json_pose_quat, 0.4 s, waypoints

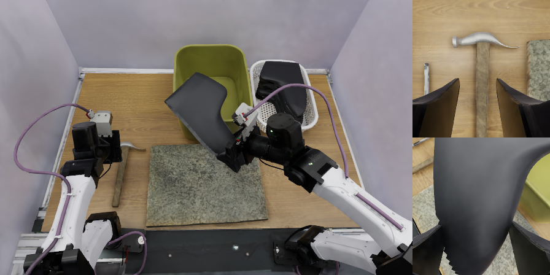R 227 -29 261, 44 81 -39, 88 -48 -2, 78. L 257 342 127, 76 6 -65, 9 -100 2, 47. Camera -169 18 940, 52 2 -85, 7 -100 2
{"right": {"position": [0.227, -0.029, 0.261], "rotation": [0.287, -0.719, -0.420, -0.473], "gripper": 0.078}, "left": {"position": [0.257, 0.342, 0.127], "rotation": [0.012, -0.907, -0.047, -0.419], "gripper": 0.047}}

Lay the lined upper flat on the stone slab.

{"right": {"position": [0.197, -0.029, 0.212], "rotation": [0.303, -0.704, -0.492, -0.412], "gripper": 0.039}, "left": {"rotation": [0.013, -0.907, -0.046, -0.419], "gripper": 0.048}}
